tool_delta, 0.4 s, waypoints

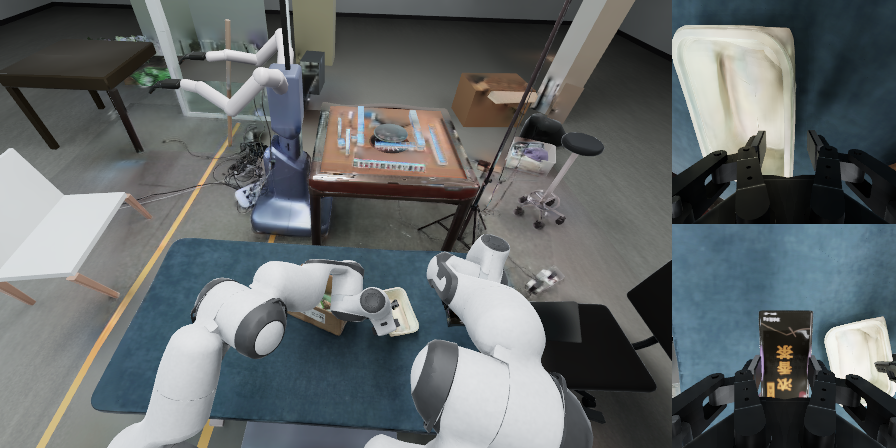R 415 914 502, 0 100 0, -100 0 2, 43. L 200 1068 563, 24 90 37, -92 34 -22, 40. Camera 1125, 2 73 69, 100 -3 0

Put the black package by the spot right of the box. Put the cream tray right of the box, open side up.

R500500500500500500460 L496498432500500500502
